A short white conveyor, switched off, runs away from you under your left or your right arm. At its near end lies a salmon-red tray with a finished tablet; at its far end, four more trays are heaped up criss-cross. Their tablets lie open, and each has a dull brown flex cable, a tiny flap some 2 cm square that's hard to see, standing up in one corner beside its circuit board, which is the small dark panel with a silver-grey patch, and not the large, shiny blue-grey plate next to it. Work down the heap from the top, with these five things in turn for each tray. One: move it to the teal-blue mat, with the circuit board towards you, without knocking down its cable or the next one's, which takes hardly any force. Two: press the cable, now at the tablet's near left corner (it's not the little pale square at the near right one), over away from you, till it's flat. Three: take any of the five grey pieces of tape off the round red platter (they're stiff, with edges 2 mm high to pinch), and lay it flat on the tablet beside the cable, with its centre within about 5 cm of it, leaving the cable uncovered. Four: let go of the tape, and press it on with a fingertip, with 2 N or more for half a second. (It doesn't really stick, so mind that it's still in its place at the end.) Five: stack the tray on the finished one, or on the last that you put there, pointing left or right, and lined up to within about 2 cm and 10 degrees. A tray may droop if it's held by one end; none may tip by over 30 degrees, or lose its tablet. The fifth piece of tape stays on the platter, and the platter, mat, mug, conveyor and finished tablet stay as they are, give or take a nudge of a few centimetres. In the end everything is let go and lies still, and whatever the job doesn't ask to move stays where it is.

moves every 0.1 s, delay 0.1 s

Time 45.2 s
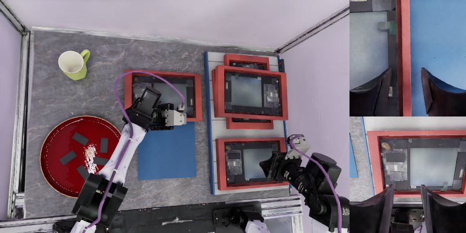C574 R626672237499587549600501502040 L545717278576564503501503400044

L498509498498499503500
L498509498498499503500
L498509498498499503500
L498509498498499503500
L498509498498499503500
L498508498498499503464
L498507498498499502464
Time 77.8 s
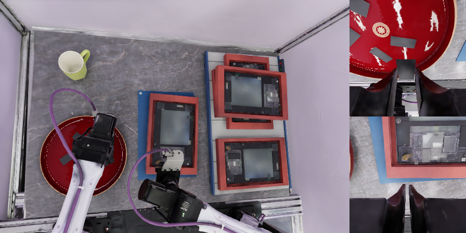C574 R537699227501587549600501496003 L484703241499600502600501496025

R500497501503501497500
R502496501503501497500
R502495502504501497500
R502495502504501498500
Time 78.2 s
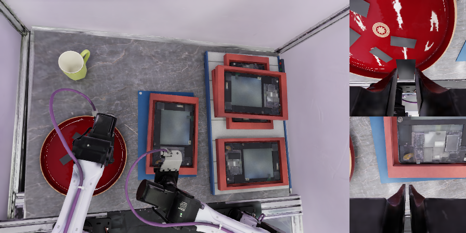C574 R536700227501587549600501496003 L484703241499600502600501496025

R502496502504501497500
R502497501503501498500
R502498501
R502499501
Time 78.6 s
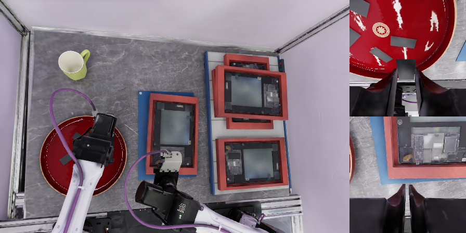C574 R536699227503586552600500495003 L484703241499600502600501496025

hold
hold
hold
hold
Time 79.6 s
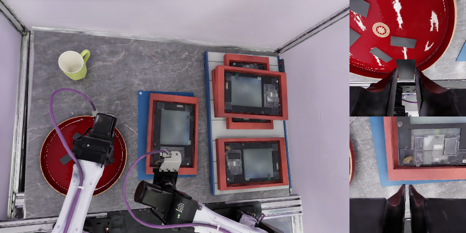C574 R535701228503585552600499495003 L484703241499600502600501496025

R499544507
R498532514
R499521519
R501514524
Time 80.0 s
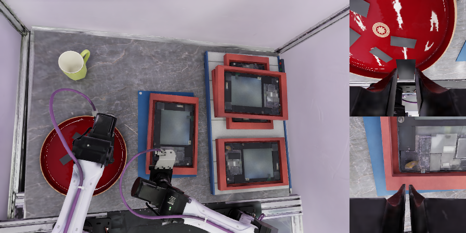C574 R534711229504585552600498496003 L484703241499600502600501496025

R503512525
R503510517498497500500
R501509514498497501500
R498507512498497502500
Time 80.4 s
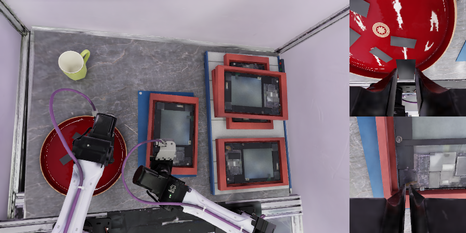C574 R536714236505585553600498494003 L484703241499600502600501496025

R498507510498497502500
R499510507497497501500
R499512504497498501500
R499513501496498501500
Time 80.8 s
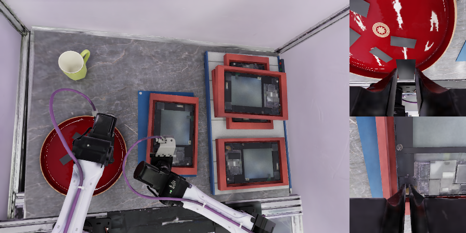C574 R536715239504585553600498495003 L484703241499600502600501496025

R499511500496498501500
R500511498496498501500
R502512497496498500500
R502510497496498500500
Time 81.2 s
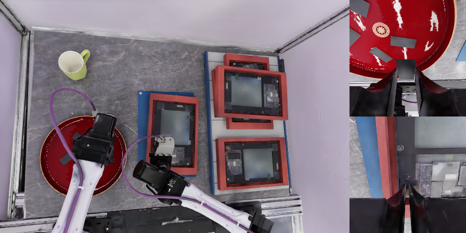C574 R535717239504585553600498496003 L484703241499600502600501496025

R503510497496498500500
R503510497496498500500
R503510497496498500500
R503510497496498500500
R503510497496498500500
R504509497497499500500
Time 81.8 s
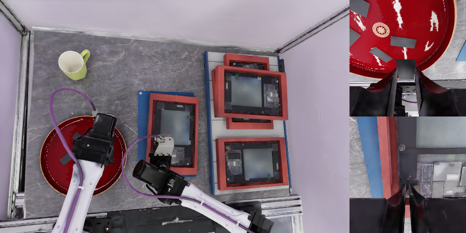C574 R535717239503585552600498496003 L484703241499600502600501496025

R504507498
R503506497
R503505497
R503505497
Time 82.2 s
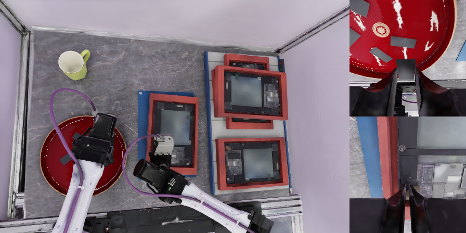C574 R535718239503586551600498498004 L484703241499600502600501496025

R503505497
R502503497
R502500498499500500500
R500489500500500501500 L503500500
R499478501501500502500 L506500500
R502465502 L514501500
R505452503502500503500 L522501500
R514447504503500504536 L533502500
R521444505505500505536 L540502501
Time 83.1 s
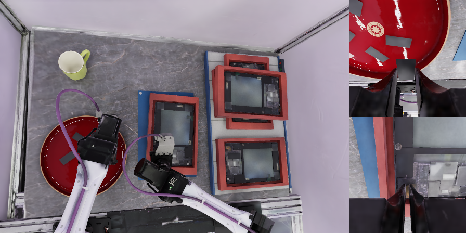C574 R537716239504587550600496498009 L488703240499600502600501495025

R531451505505500504526 L545501503
R541463502504499502500 L546501503501497499500
R546476500 L546501503501496499500
R544480501 L546502502501496500500
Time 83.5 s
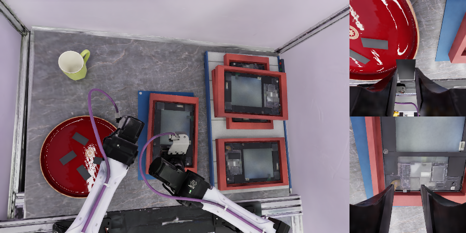C574 R546705241502585552600499497039 L501704240499600501600501493025

R539478503503498502500 L548502502501496500500
R536475504504498503500 L548502502501496500500
R536475504505497504500 L547501501501496500500
R537476504505497504500 L545501500500496501500
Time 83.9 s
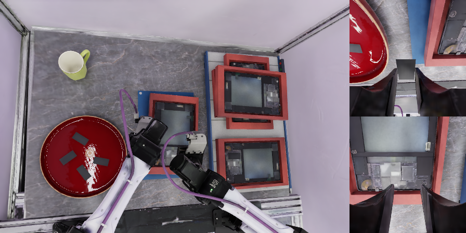C574 R560703241504586551600497497040 L517705240500600502600500493025

R537478504504497503500 L544501499500496501500
R536478505504497503500 L544502499500496501500
R535480505504496502500 L542502498500496502500
R537481503504496502500 L542502498500497502500
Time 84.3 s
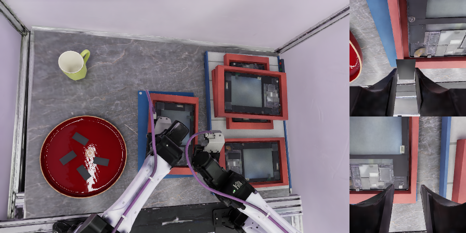C574 R574699242503585552600498497040 L532706240501600503600500494025

R537481503504496502500 L536502498500497502500
R536480503504496502500 L529502498499497502500
R522483503504496502500 L515501498499497503500
R520485502504496502500 L508500499499497503500
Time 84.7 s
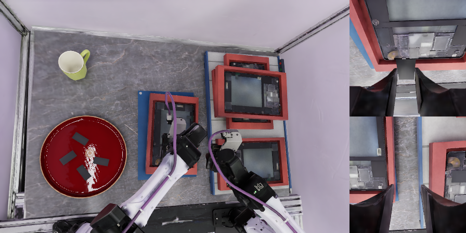C574 R587696243503585553600498497040 L544707240501600503600499494025

R518487501503496502500 L503500499500498503500
R520488501503496502500 L503500499
R515486503504497502500 L503500499
R510487501504497502500
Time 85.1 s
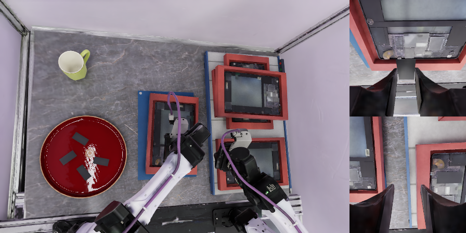C574 R594695244502585553600498499040 L546707240500600502600500496025

R508489501503497502500
R509490501503498502500
R510489501503498502500
R508489500504498502500
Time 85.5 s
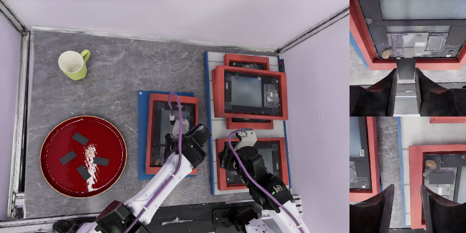C574 R597694244501585553600499500040 L546707240500600503600501496025

R505489500504498502500
R505490500503498501500
R505490501503499501500
R505490501503499501500
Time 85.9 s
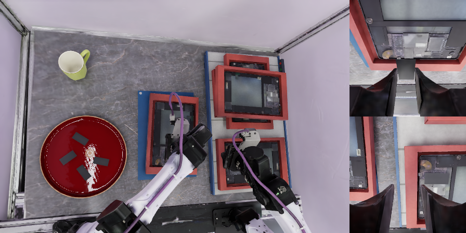C574 R600693244500585553600499501040 L546707240498600503600502496025

R502490500503499502500
R500490500504499502500
R499490499504499502500
R499490500504500502500
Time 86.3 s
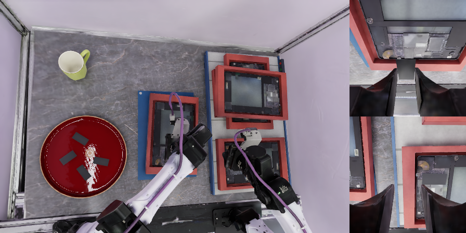C574 R601693244500585553600499502040 L546707240498600503600502496025

R499491500503500501500
R499493500
R499495501
R499496501
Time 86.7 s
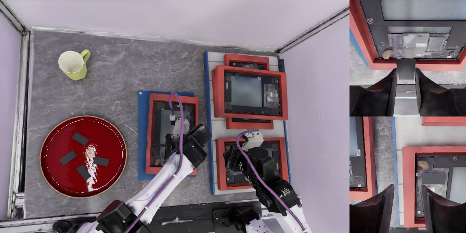C574 R601691244499584555600500502040 L546707240498600503600502496025

R500497501
R500497501
R500497501
R499497501
R500497502
R500497502
R500497502
R499497502
R500497502
R500498502
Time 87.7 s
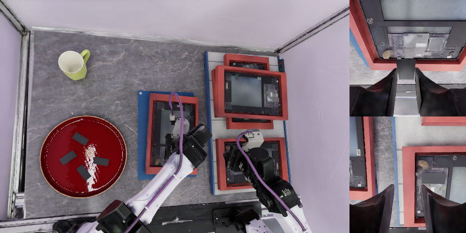C574 R601691244499584555600500502040 L546707240498600503600502496025

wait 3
L500504501
L500507501
L500516500
L499524500
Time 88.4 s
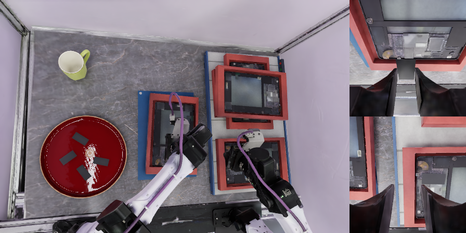C574 R601691245499583555600500502040 L546707240498600503600502496025

L498531499
L498532499498500500500
L499528500
L499525500
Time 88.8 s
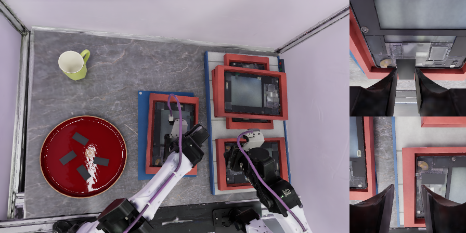C574 R601691245500583555600499502040 L546714240498600503600502496025

L500519499
L499516498
L498512497
L497510496
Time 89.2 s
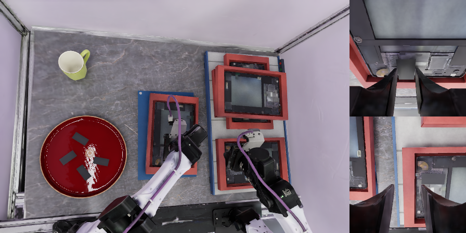C574 R601691245500583555600500502040 L547718240499600504600501496025

L497508496
L496507496
L496506496498500501514
L497504497499500501511
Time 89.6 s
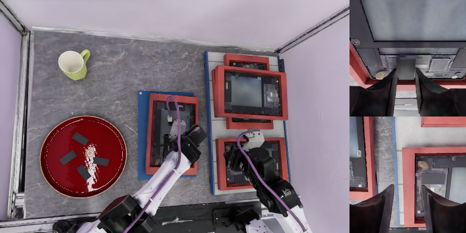C574 R601691245500583555600500502040 L547719240499600503600501496025

L497504497499500501509
L498504498
L498504498
L498504498
L498500498
L498496498
L498487498
L499477499
L504473500501500498500
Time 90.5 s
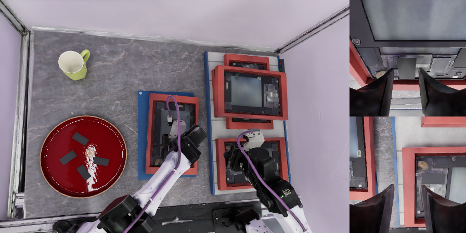C574 R601691245500583555600500502040 L546719239499600502600502496036

L511470502502500496500
L515479503503500494500
L518486503504499493500
L516496502503499494500
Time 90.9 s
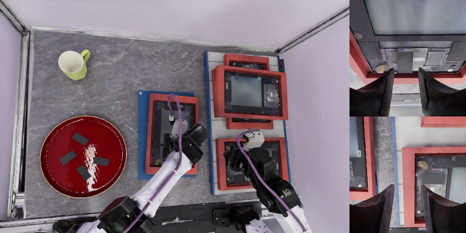C574 R601691245500583555600500502040 L548715240500600503600500496036

L514501502503499495500
L510505501502499496500
L505507500
L503507500
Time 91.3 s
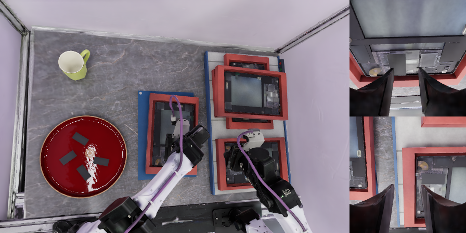C574 R601691245500583555600500502040 L550717240503600504600497496036

L503506501501499499500
L503505501
L503506501
L503508501501499500500
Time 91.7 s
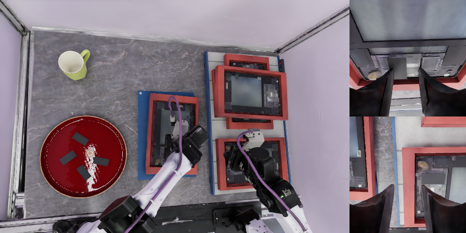C574 R601691245500583555600500501040 L550719240503600504600497496036

L503507501
L503507500
L503507500
L503507500
L503507500
L503507500
L503507500
L503507500
L503507500
L503507500
L503507500
L503507500
L503507500
L503507500
L503507500
L503507500
L503507500
L503507500
L503503500
L502499500
L501493499501499499500
L500487499
L497488498
L494488498500499500500
L491488497
L488489497500499501500
L488489495
L487490496500500502500
L490493498
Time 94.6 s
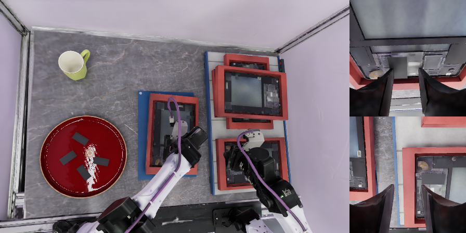C574 R601691245500583555600500501040 L549718239503600504600497496036

L493495500
L494496501
L495498501
L496501502
L497503502500500501500
L497505502
L497505502
L497505502
L497505502
L497505502
L497505502
L497504502
L497504501
L497504501
L497504502
L497504502
L497504501
L497504501
L497504501
L497504501
L498502501500500500500
L499500501
L501491501500500499500
L502481501500500498500
R498500499 L498471501501499498500
R495500499 L495460501501498497500
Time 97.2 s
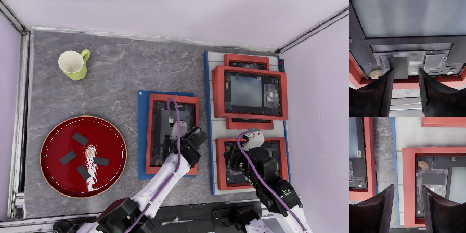C574 R601691245500583555600500501040 L549718239503600504600497496036

R487501499 L485458500501495497509
R479501498 L477457499502493496509
R469500498 L468460497503491496507
R464499499501502500500 L460465493503490496500
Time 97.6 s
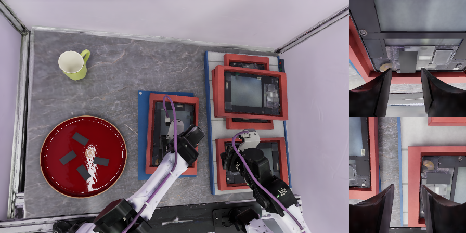C574 R597692244499584554600500503040 L544715239501600502600499499043

R461498499502504500500 L459472493503489496500
R461500498501505500500 L460478495503488496500
R462500497501506500500 L462480498504488496500
R462500497501507500500 L464481499505488496500
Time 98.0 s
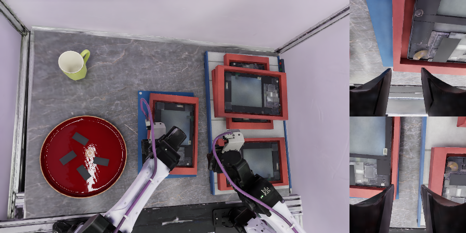C574 R581692244497583555600501505040 L527712234499600499599501510044

R463500496501507499500 L464481498505488496500
R463500496500506498500 L463482498505488496500
R464501495500506498500 L462483499505488497500
R465501495500506498500 L461484499505488497500
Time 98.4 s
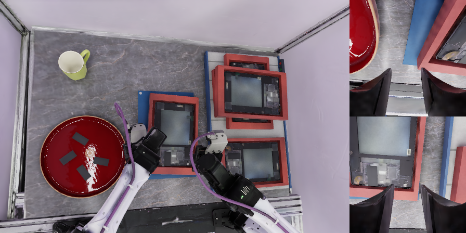C574 R568692243497583555600502503040 L515711233499600499598501520044

R465502494500506497500 L461485498505489498500
R465501494500505497500 L461485497505490498500
R465501495500505497500 L460485497505491499500
R467502494500505497500 L459486497505492499500
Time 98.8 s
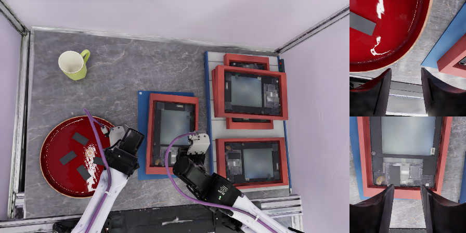C574 R553693242498583555600502501040 L502711231499600499594501533044

R469502494500505496500 L458488496504492499500
R470502494500504496500 L458489496504492500500
R475502494500504495500 L458489495504492500500
R481502494500504495500 L459489495504493500500
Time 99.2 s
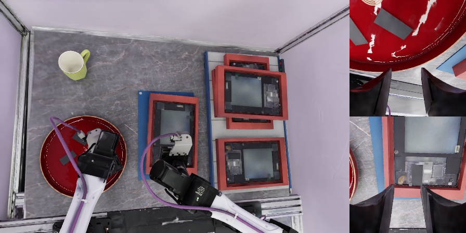C574 R539693241498583555600503499040 L488710229499600499590501544044

R494501495501503495500 L471489497504496500500
R502501495501503495500 L474489497504497501500
R506500496501502495500 L477490496503498501500
R505500497501502495500 L475490495503496501500
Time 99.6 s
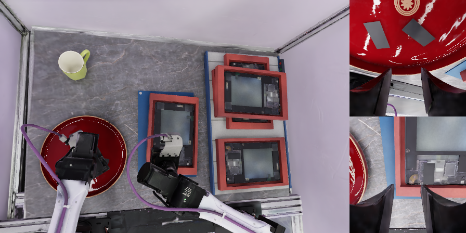C574 R534694241499583555600503497040 L479710228499600499586501551044

R504500497501501495500 L480489496503497501500
R505501497500501495500 L484489496503498501500
R507501497500500495500 L487490496503499501500
R507501497500500495500 L486490495503499501500
